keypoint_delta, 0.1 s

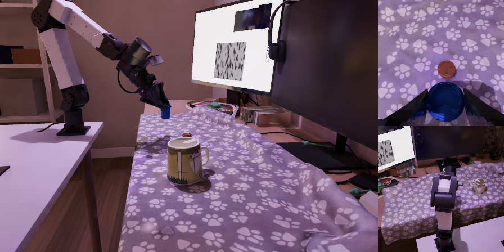R -76 160 811, 69 71 -13, -22 3 -98, 37. Camera 295, 0 27 96, 100 0 0

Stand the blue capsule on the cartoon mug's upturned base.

R505495475495502477495501504
